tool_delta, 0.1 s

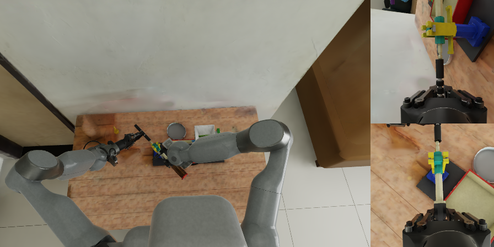R -74 1159 361, -20 96 19, 72 1 70, 25. L -227 1162 513, 65 42 63, -30 91 -29, 15. Camera 1272, 0 90 44, 100 0 0

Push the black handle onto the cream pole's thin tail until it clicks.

R500500500500500500475 L504501499500500500485
